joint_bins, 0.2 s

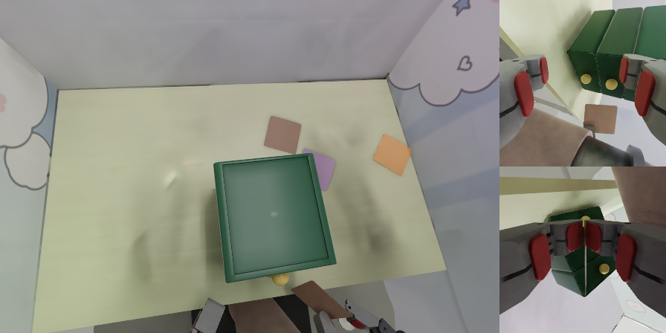R joints -158 120 -68 104 96 -83 -122, 107 -95 69, 68 70 -22, -59 70 40, 8. L joints -94 -93 -74 -92 27 147 121, 139 136 91, 75 -50 -44, 36 -24 90, 106. Camera 285 102 629, 26 -14 -95, -11 -99 12

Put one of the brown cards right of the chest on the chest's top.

133 126 119 153 109 126 111 17 128 128 128 128 128 128 128 254
